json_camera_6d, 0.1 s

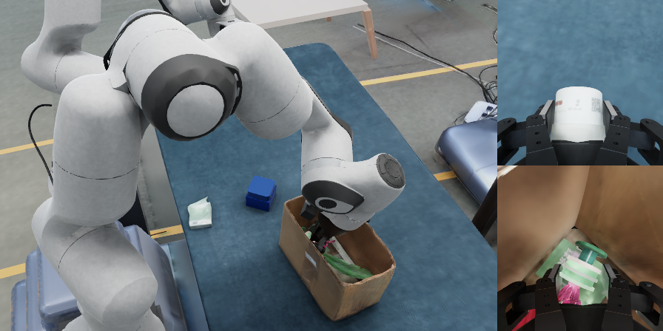R 146 171 1081, -32 49 81, 36 -73 59, 41. L -42 -261 1472, 21 93 30, -83 33 -45, 48. Camera 965, 0 -68 -73
{"right": {"position": [0.146, 0.171, 1.081], "rotation": [-0.875, -0.480, -0.058, 0.359, -0.725, 0.588], "gripper": 0.041}, "left": {"position": [-0.042, -0.261, 1.472], "rotation": [0.515, 0.152, -0.844, -0.831, 0.331, -0.448], "gripper": 0.048}}

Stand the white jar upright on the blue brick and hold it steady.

{"right": {"position": [0.142, 0.131, 1.036], "rotation": [-0.866, -0.496, -0.065, 0.378, -0.733, 0.565], "gripper": 0.002}, "left": {"position": [-0.034, -0.247, 1.436], "rotation": [0.690, 0.059, -0.721, -0.698, 0.319, -0.641], "gripper": 0.008}}
